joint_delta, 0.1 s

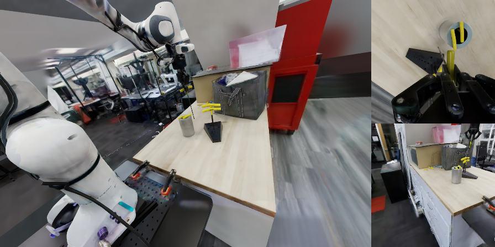R joints -3 -5 -6 -123 3 125 27, 549 -76 371, 13 3 -99, 62 77 11, 13. Camera -17 -419 503, 71 51 -47, 47 -86 -22

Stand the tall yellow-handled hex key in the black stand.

R494607500585477465697488
